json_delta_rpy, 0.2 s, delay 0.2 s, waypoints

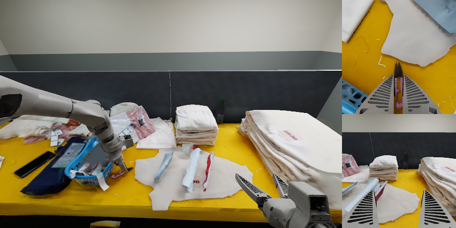R 352 -267 215, 94 -2 -34, -2 -100 0, 119. L 543 281 18, 8 -12 -99, -88 -48 -1, 21. Base. Camera 45 26 652, 87 0 -50, 0 -100 -1

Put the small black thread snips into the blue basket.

{"right": {"position": {"x": -0.2, "y": 0.0, "z": 0.0}}, "left": {"position": {"x": -0.7, "y": -1.0, "z": -0.1}, "rotation": {"roll": -0.2, "pitch": 0.0, "yaw": 0.5}, "grip": 0.07}}
